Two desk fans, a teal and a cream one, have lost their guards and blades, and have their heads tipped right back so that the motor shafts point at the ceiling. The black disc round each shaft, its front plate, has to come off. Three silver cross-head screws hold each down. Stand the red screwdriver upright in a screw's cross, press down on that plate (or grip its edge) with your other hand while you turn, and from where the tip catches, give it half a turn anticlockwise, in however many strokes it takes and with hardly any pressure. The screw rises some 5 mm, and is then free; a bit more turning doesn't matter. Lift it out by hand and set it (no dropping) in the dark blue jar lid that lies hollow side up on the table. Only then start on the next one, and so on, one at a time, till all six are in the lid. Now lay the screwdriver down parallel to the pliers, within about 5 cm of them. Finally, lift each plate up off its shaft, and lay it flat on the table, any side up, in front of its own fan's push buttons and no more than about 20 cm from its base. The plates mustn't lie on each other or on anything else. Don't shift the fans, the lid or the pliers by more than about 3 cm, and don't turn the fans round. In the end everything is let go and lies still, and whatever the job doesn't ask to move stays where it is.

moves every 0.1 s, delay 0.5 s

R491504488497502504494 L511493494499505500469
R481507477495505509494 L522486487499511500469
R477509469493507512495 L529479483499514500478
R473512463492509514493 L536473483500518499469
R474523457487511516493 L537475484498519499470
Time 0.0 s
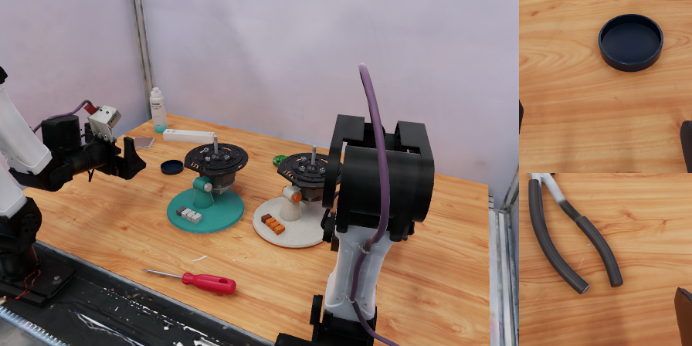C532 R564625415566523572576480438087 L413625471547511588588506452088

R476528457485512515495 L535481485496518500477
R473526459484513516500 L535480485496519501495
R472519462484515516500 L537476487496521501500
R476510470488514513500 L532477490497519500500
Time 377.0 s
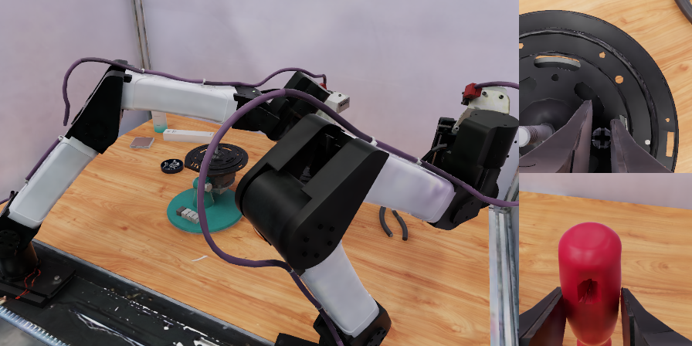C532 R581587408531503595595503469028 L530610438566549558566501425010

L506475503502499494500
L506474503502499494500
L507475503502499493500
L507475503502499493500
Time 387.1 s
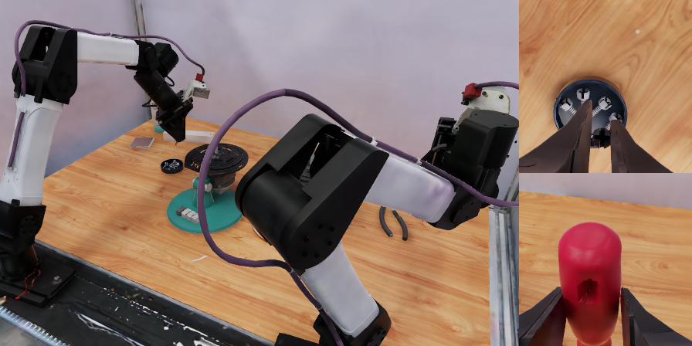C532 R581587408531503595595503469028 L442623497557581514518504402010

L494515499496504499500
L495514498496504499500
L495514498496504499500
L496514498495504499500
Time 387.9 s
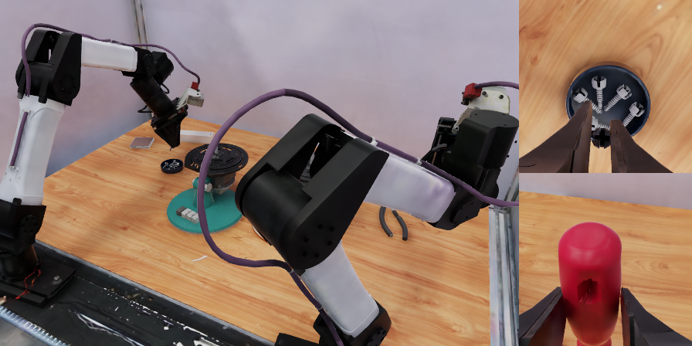C532 R581587408531503595595503469028 L438628500556582512514504401010

L501505496496503498500
L500505496496502498500
L499504495497501499500
L499502495
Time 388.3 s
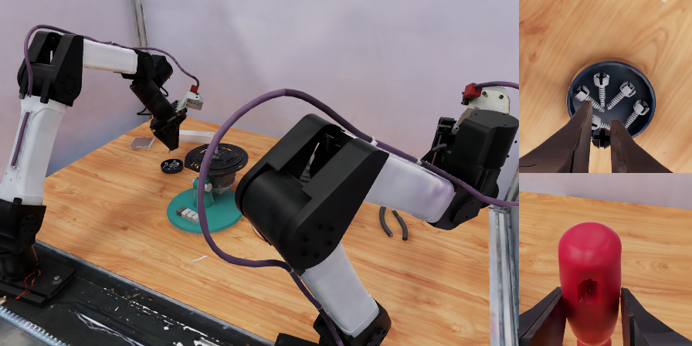C532 R581587408531503595595503469028 L437630500556582511514504401010

L500501496
L500501497
L500501498
L500501498
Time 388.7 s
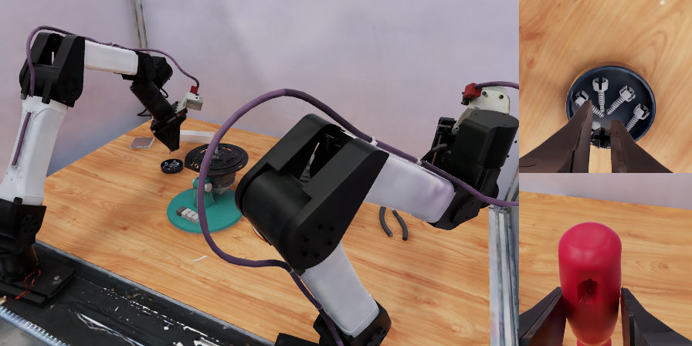C532 R581587408531503595595503469028 L437631500557582508512501401010

hold
hold
hold
hold
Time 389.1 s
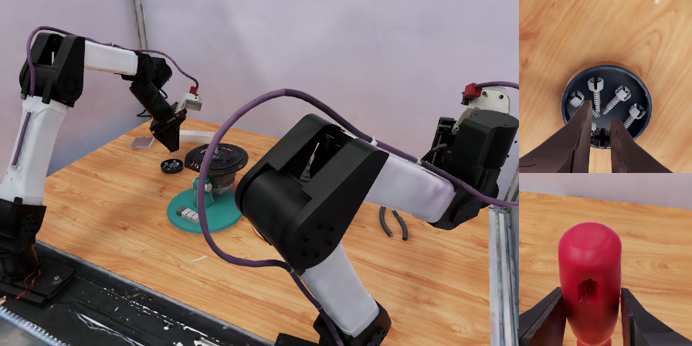C532 R581587408531503595595503469028 L437632499557582507512500401010

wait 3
L500498501
L500498501
L500498501
L500498501
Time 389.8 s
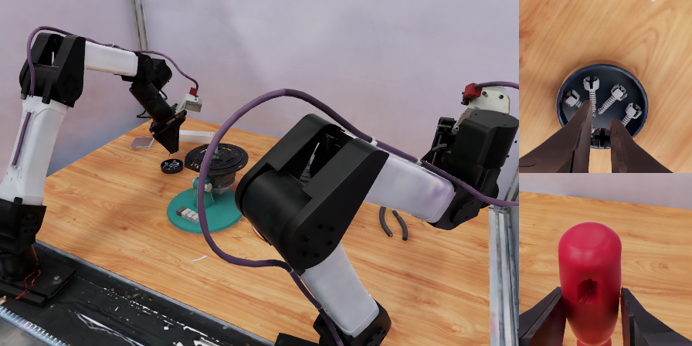C532 R581587408531503595595503469028 L437632499557582507512500401010

L500498501
L500498501
L500504499
L499509497
L499513497
L500512501
L502507506503500499500
L502506508504500499500
R502504508494500501490 L502505507503500499500
R504509515488500503490 L501507505
R507513522481501504490 L501505504502500500509
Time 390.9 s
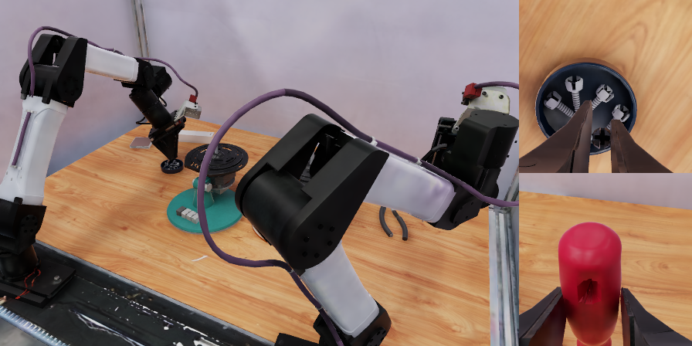C532 R581587408531503595595503469028 L436637496556583504512497401010

R508519526477501505490 L501503503501500500509
R508526524475502506490 L501502502501500500507
R509532521473503507490 L500500503
R507535518472503508490 L500491503
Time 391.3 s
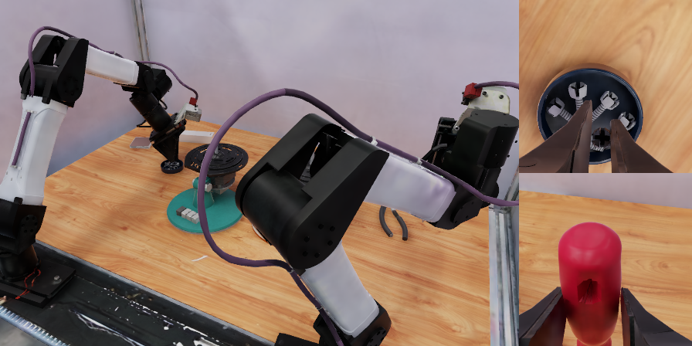C532 R581587410531506595595503469028 L436638497557582506512499401010

R506535517472503507490 L500483503
R505534514474502506490 L501468503
R503533512475502506490 L501454503
R501528506479501505490 L501454503
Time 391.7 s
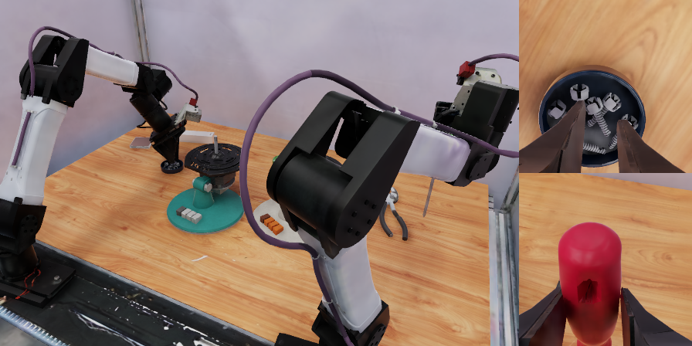C532 R584589420528525593596501470028 L436639497557582506512499401018

R501527507479501504490 L502465496495497496500
R501527509478500504490 L504477490488493492500
R501530513476500505490 L507485486481490489500
R500535512475500506490 L510490485478489486500
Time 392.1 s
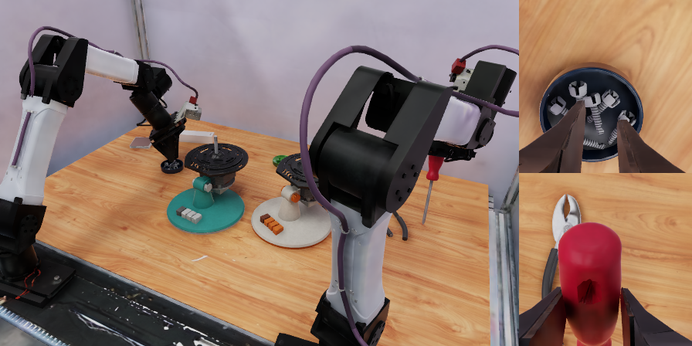C532 R587597427527547584595500469028 L436635498557582506512499401018

R499539508473500506490 L510494487476488485506
R498540504473500507490 L510501486473487484506
R498539503473500506490 L511503484472487484507
R496539501473500507490 L513501485472487483500
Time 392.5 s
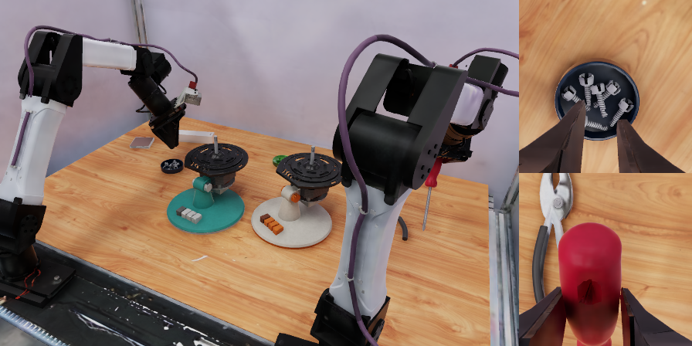C532 R589603433526562574595498469028 L438626497560580504514494401018

R494540498472500507490 L514497486473487483500
R493540495472499507490 L514497486473487483500
R492541492471499507490 L513499486473487483505
R491542489471499507490 L512501485472488483505
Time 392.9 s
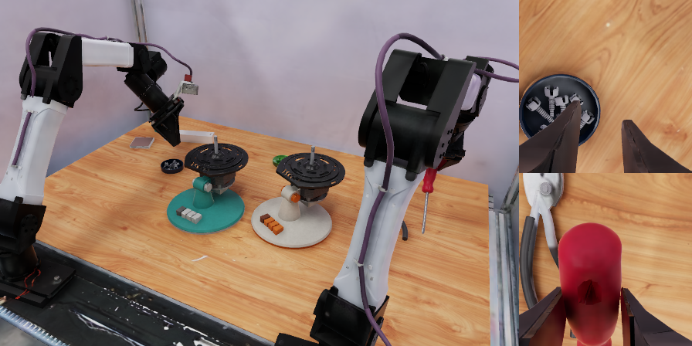C532 R591613439521578558595497469028 L439625494569572497523474406023

R491541488470499508490 L512501488473488482505
R490541486470499508490 L513499491475487482500
R489528482476499507490 L513499492475487482500
R486516477481500506490 L513496493476487482500
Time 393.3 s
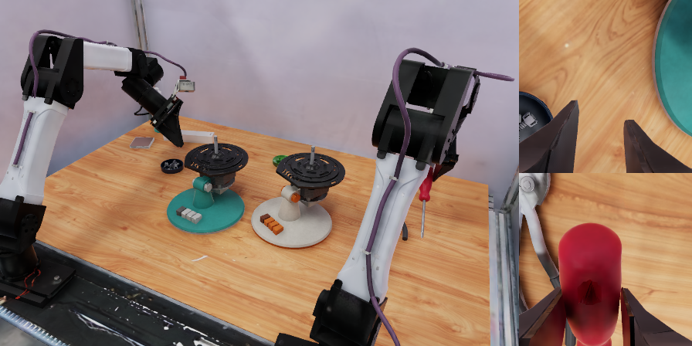C532 R593624444517590541595496470028 L442624491579561492529451417026

R484503474486500505490 L512488497478487481505
R488494481491500503490 L511483498479487480505
R491494486493499502490 L509475500481487480500
R491495487494499502490 L508469502483487479500
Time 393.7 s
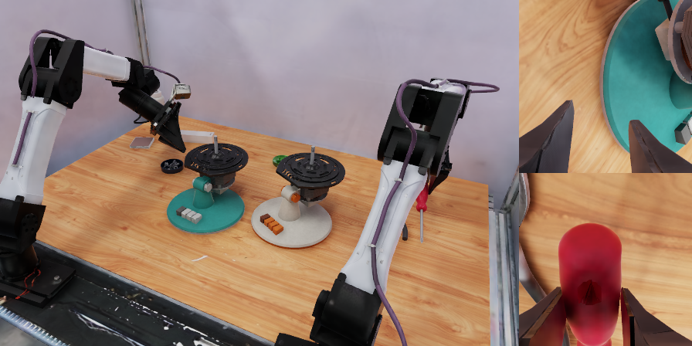C532 R595636449512597523596495471028 L444627486587549488531429436031

R492495489495499501490 L506465505484488479500
R493498492496500501490 L505465506485488479500
R494498494 L503466507485489480500
R496498496 L501465506485489480500
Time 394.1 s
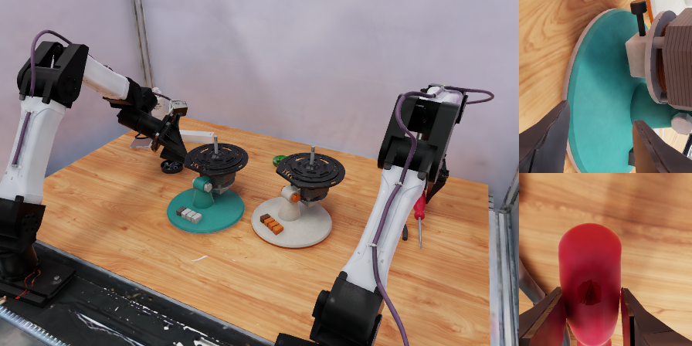C532 R593638445509598515596495472028 L447630480594534490528411465035

R499497498 L503464503487490481500
R500498499 L504464500488490482500
R501498499 L508469494491492485500
R501498500 L513477489493494488500
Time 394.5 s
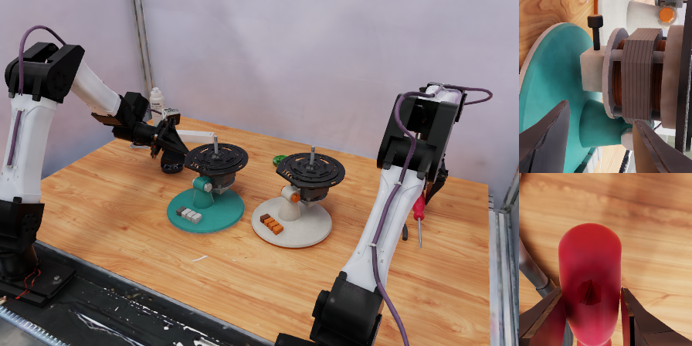C532 R591638443508599512596495472028 L448628478598521497520403485035

R501498500 L517485488496496492500
R501497500 L520491492499497495500
R501497500 L518495495501497497500
R501497500 L512499500501496498500
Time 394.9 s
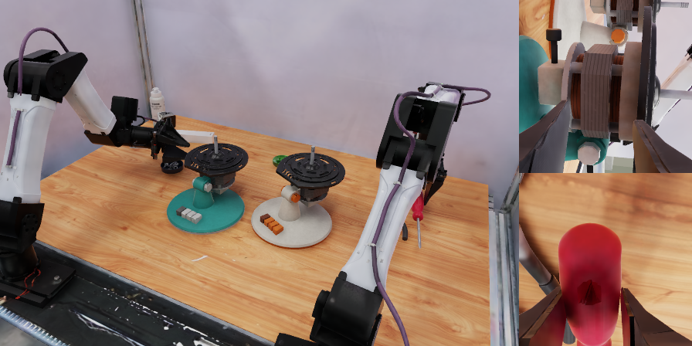C532 R591638443508599511596495473028 L449622478600509504509400498035

R500497500 L509501501501496499500
R500498500 L508501502501496499500
R501498500 L509501500501496499500
L510501499502496499500
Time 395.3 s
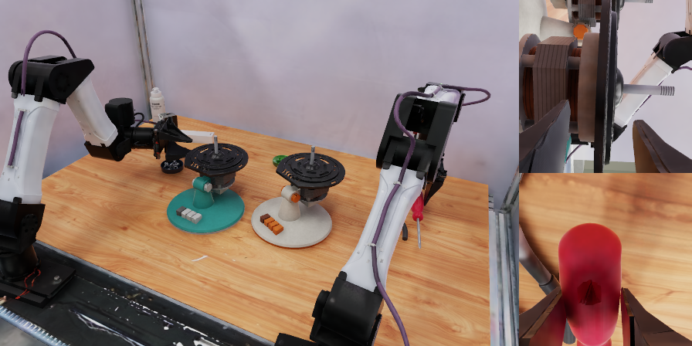C532 R591638443508599511596495473028 L453619472600503503503400503035

L510500499502496499500
L509499500502496499500
L507498503503497499500
L505498504503497499500
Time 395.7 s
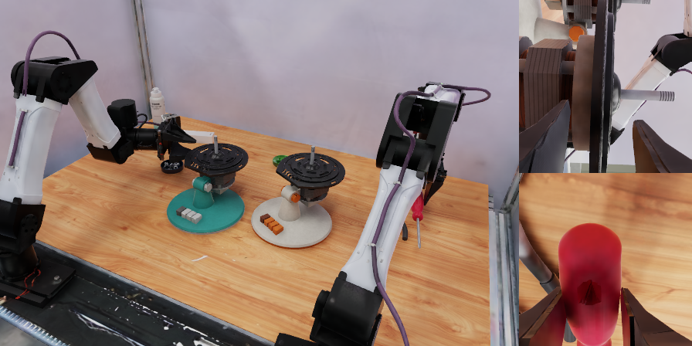C532 R591637442508599511596495472028 L455619471600503504503400504035

L503497506503497499500
L503497506503497499500
L503497506503497499500
L503497506503497499500
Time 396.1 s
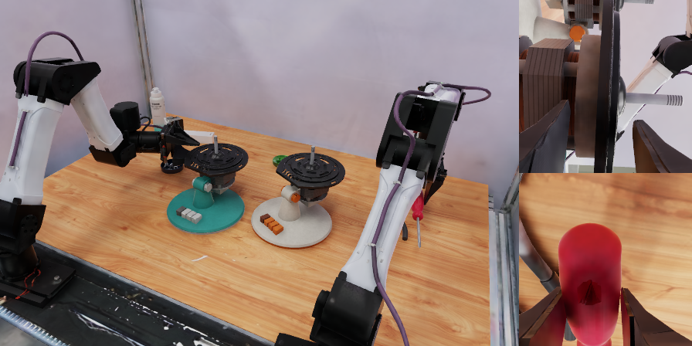C532 R591637442508599511596495472028 L458619469600503504503400505035

L503497505503497499500
L502497504503498499500
L501498502
L501499502
L500499501
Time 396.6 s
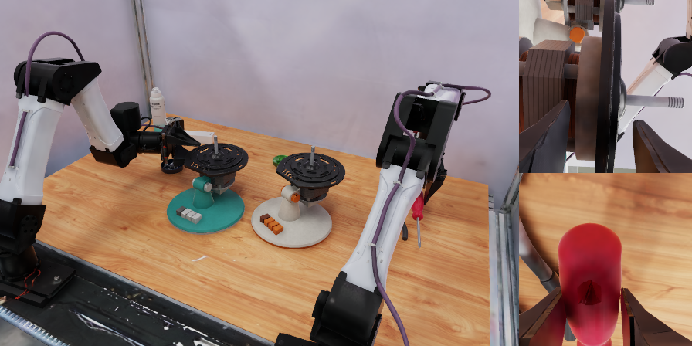C532 R591637442508599511596495472028 L458619469600503505503400505035

hold
hold
R500506500500498500490
R500512500500497500490
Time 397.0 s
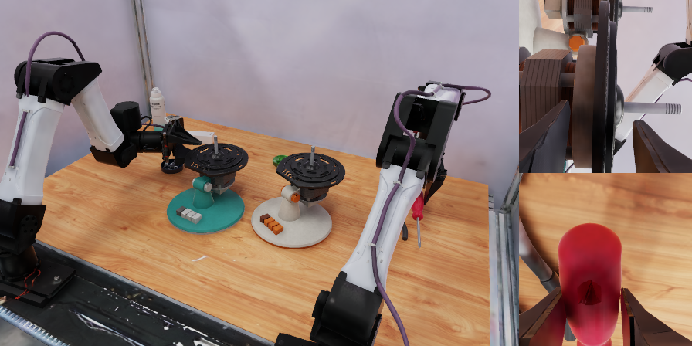C532 R591637442508599511596495472028 L458619470600502507502400502035

R500517500500497500490
R500519501
R502515504502498499490
R503512506503498499490
R504508506503498498490
R503507506503498499490
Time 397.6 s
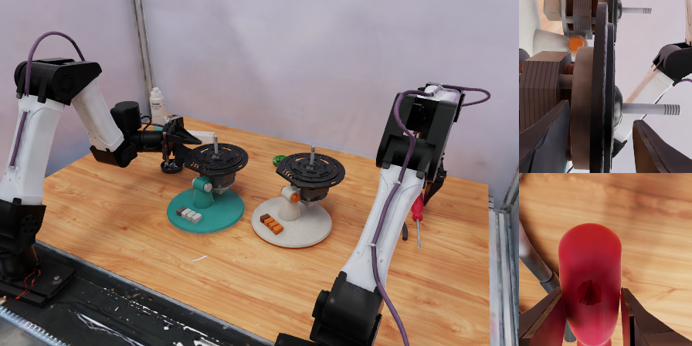C532 R590639441507599509596496473028 L458619470600502507502400502035

R502508504
R501507503
R501507502501498500514
R501504502501498499509
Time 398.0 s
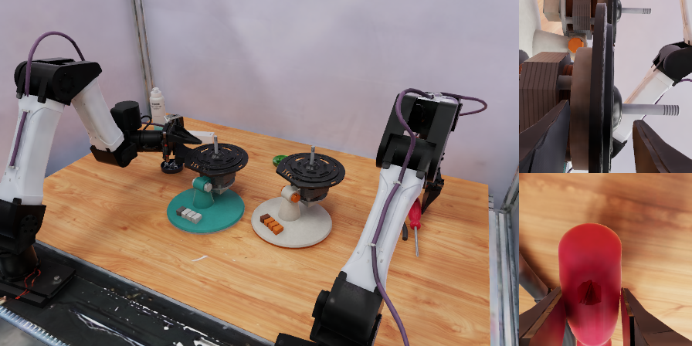C532 R590643441507599509596496473028 L458619470600502507502400502035

R501501502501498499516
R501499503501498499506
R501489503501498499506
R502480503
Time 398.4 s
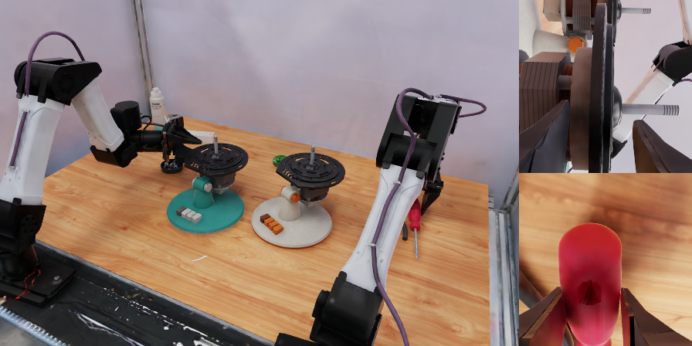C532 R590645442507599510596495473028 L458619470600502507502400502035

R501465500507498498500
R499456495511498497500
R491464490514501504500
R488471495519503510500
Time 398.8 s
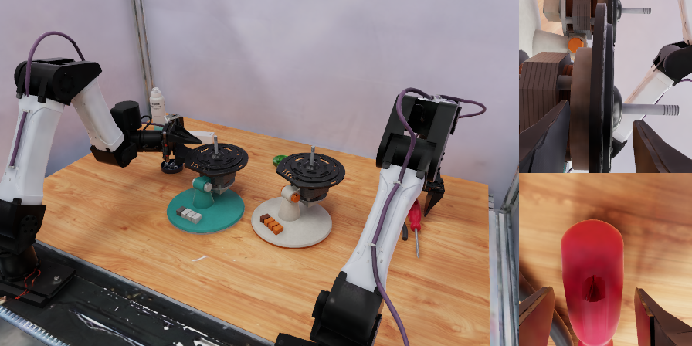C532 R590645442507599510596495473044 L458619470600502507502400502035

R487484501522505515500
R484497500522506520500
R480501502522506522500
R478496506524506522500
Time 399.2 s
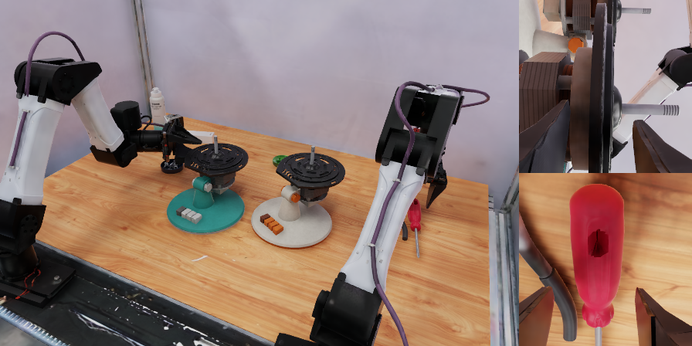C532 R588634439509599514596495473044 L458619470600502507502400502035

R479489509525506521500
R479485509526506521500
R479485508527506521500
R478486507526506522500
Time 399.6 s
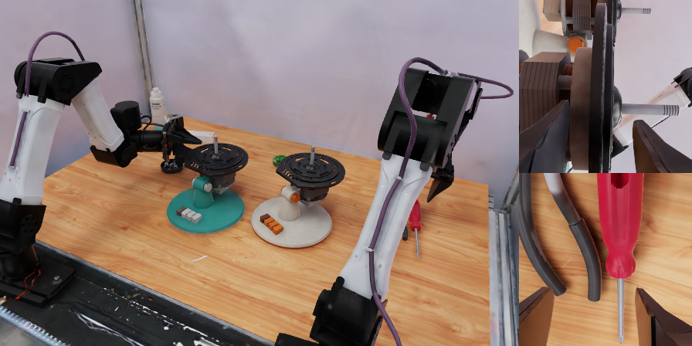C532 R585629434496595530593514467044 L458619470600502507502400502035

R479486506526506522495
R480484507526506522495
R480483506527505522495
R480481505527505521500
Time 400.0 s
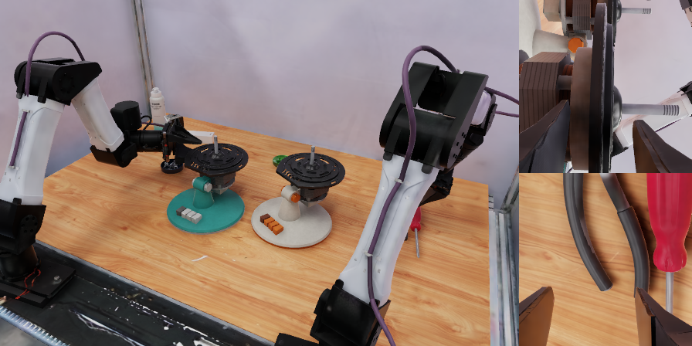C532 R579627431483586548586537464044 L458619470600502507502400502035

R480480504528505521500
R481478503528505521500
R481477503527504521500
R483476503527504520500
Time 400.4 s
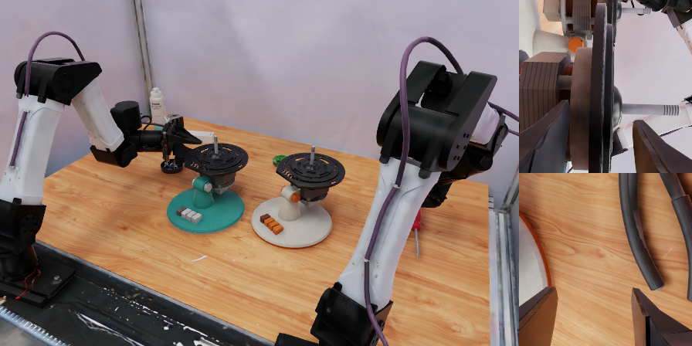C532 R573626429473571565573559465039 L458619470600502507502400502035

R482477503524501521500
R481477502522499521500
R481477503518495521500
R479481502514491521500
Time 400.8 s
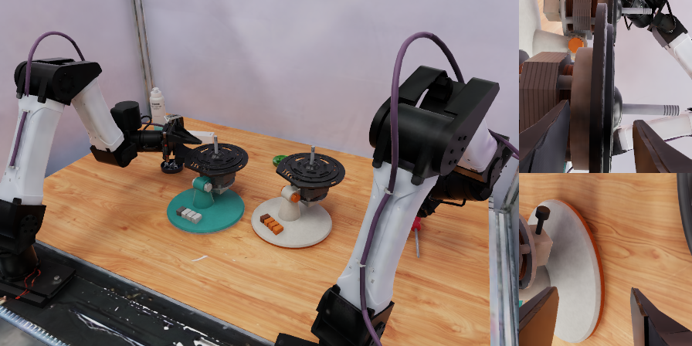C532 R567624426468551580555579472039 L458619470600502507502400502035

R476488501509487523500
R473496499504484525500
R468501499501483524500
R465501500501483521500
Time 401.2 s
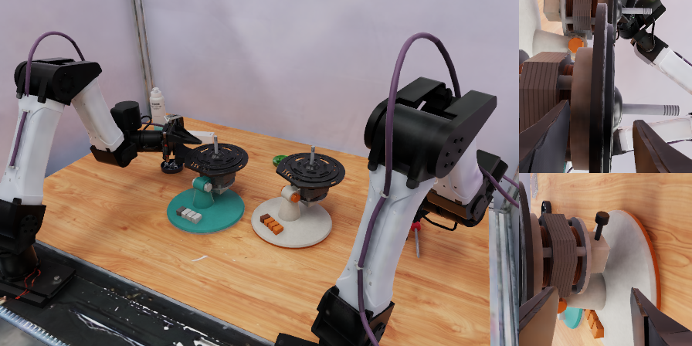C532 R562620426465529589536592484039 L458619470600502507502400502035

R465501502501486515500
R466501504501489510500
R469501506501493505500
R473502507502496502500
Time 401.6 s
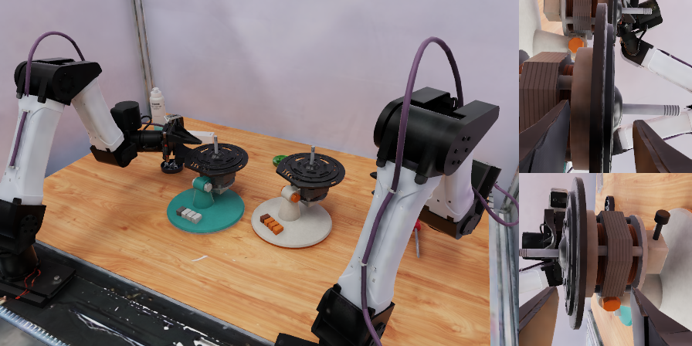C532 R558617428453514587515599492039 L458619470600502507502400502035

R479507506
R486510504
R490512505
R491513505
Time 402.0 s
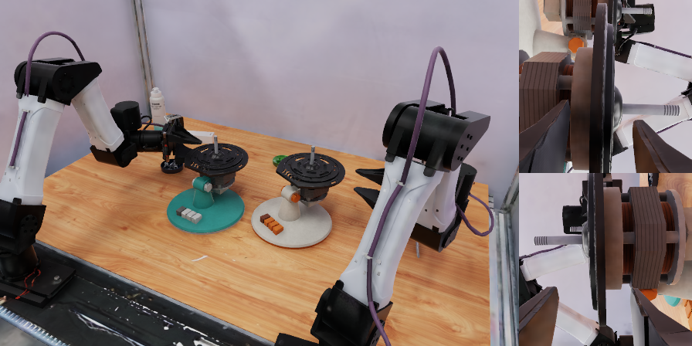C532 R549615431443507582503600494039 L458619470600502507502400502035

R490513505
R489513505
R489514505
R490513505
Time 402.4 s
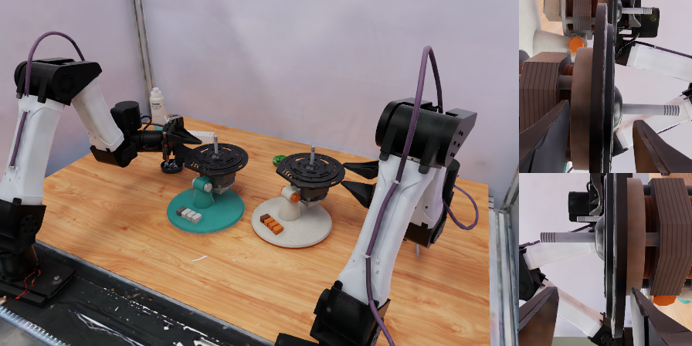C532 R544614432440505580503600496039 L458619470600502507502400502035

R492514503
R494514502
R496514500
R496513500
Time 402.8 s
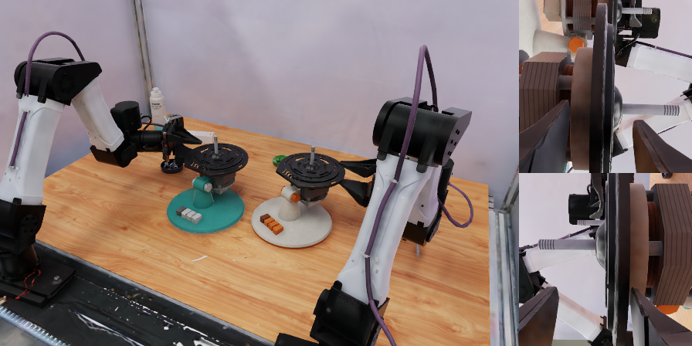C532 R542614434440505580503600496039 L458619470600502507502400502035

R496514499
R496513499
R496512499
R498508500
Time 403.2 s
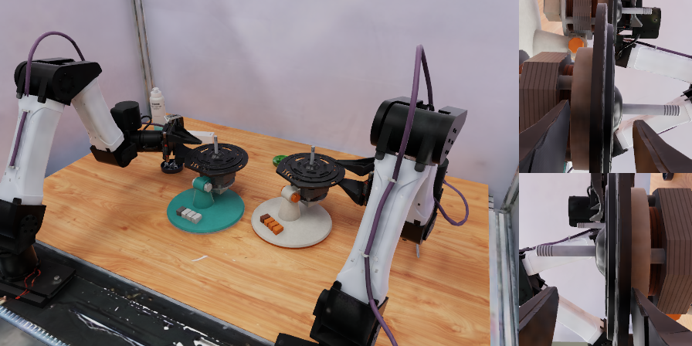C532 R541614435441505580503600496039 L458619470600502507502400502035

R499502500
hold
hold
hold
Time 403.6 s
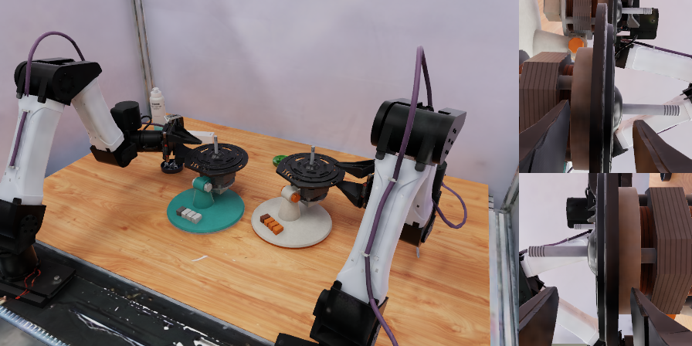C532 R540616435441506581501600494039 L458619470600502507502400502035

hold
hold
R500500500500499501461 L500500500499500499465
R500499500500499501462 L500499500498500498465
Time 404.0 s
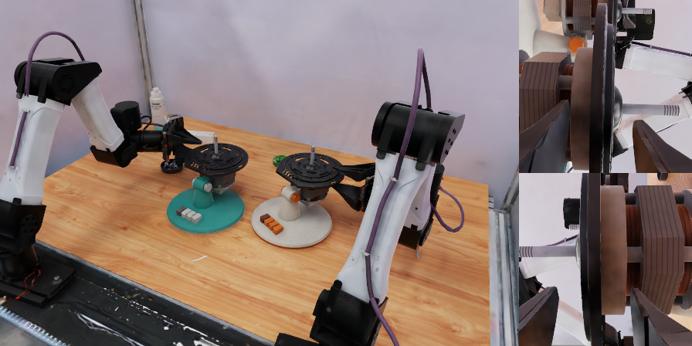C532 R540617435441505581502600495039 L458619470600502507502400502035

R500499500501499502475 L500498500497500496476
R500499500501500502492 L500499500497500496492
R500498500502500502492 L500498500497500495493
R500498500502499502492 L500497499497500495493
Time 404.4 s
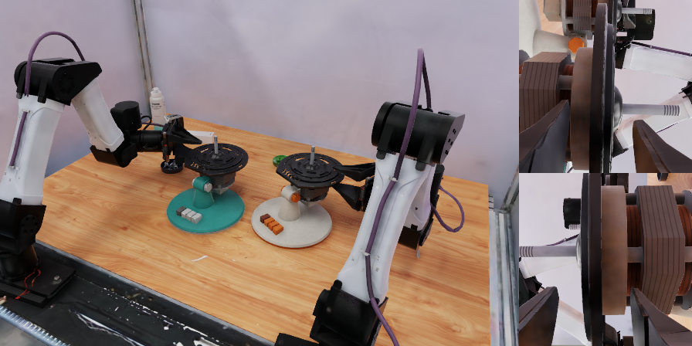C532 R540617435441505581502600495026 L458619470600502507502400502024

R500497500 L500497499498500496493
R500497500 L500496499498500496493
R500490500 L500489499498500497494
R500483500502499501492 L500482499498500497494
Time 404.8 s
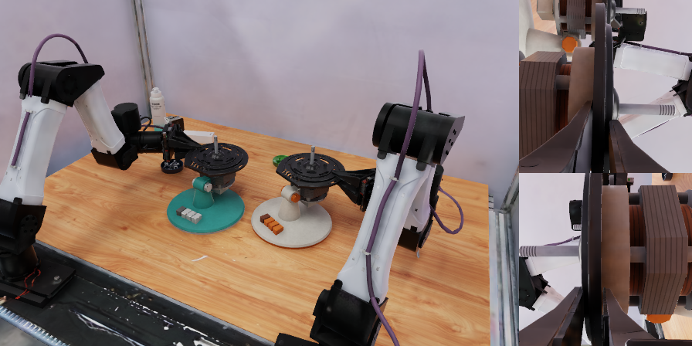C532 R540617435441504581500600495009 L458619470600500507499400505008

R500476500 L500476499
R500470500 L500470499
R500465500 L500463499
R500463500502499499494 L500458499
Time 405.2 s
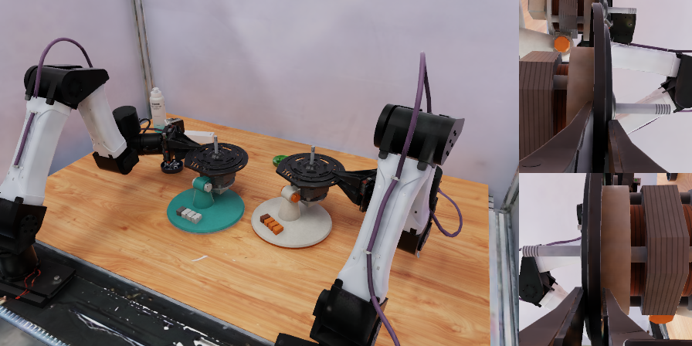C532 R540617435441502581498600496009 L458619470600497507496400508007

R501469501 L500460499
R501470501 L500465499
R501469501 L500468499
R501467501 L500467500
